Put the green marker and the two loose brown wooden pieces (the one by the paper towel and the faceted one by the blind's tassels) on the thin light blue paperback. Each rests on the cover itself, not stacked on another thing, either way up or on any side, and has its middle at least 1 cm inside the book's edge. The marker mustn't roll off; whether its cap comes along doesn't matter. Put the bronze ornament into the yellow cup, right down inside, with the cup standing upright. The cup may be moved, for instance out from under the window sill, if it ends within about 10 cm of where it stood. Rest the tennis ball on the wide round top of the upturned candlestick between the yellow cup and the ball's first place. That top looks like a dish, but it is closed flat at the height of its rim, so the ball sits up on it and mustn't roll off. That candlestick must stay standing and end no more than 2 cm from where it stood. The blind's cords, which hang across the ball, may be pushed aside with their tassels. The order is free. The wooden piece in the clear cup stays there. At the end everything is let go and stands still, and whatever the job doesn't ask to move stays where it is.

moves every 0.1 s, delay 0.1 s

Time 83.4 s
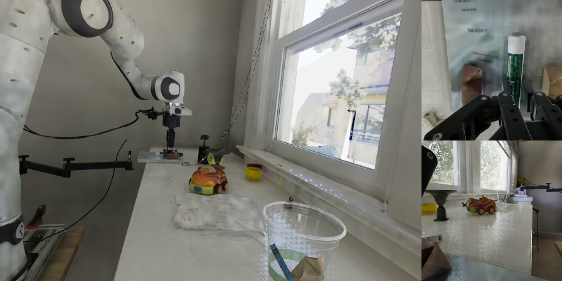C508 R459555499500600500478500598017e409450396

R500500500500500501514
R500500500500500501514
R500500500500500501506
hold
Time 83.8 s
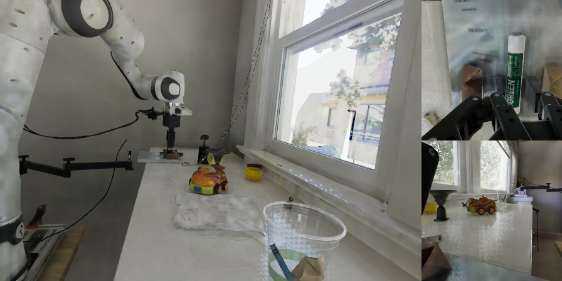C508 R459555499500600500478500598031e409450396

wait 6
R500488500
R500477500
R501455499
R500436496
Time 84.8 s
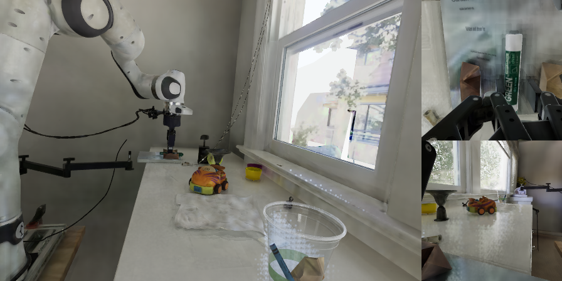C508 R459552500499600501479499598031e408450396

R512427478499497499500
R523427462500496498500
R538448442502493494500
R547468429503490492500
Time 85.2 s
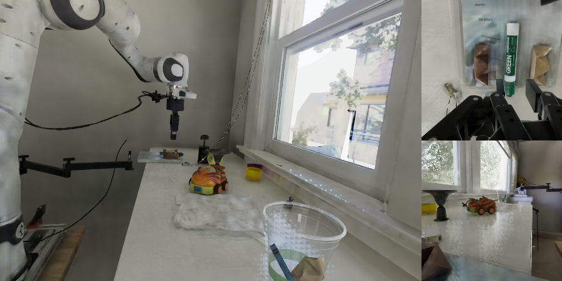C508 R466532494502600503476498597031e404447391

R550486421503489491500
R550497419504489490500
R548501420505489490500
R547501421505489490500
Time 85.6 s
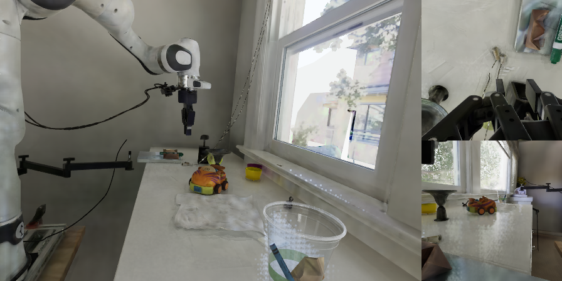C508 R484529473509599507466497594031e397443382

R546500422505489490500
R547499423505490489500
R547499424505490489505
R547499425504489489505
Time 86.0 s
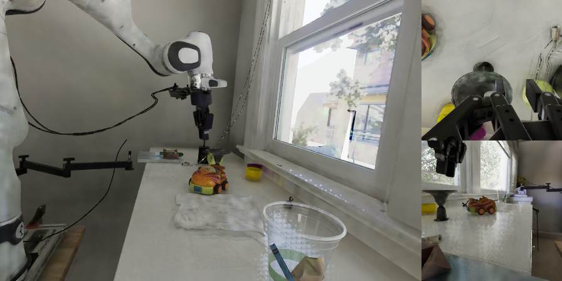C508 R500529450517598513457495590033e393442376

R547499426504489490500
R547499428504489490500
R548499429505489490500
R549499429505489489500
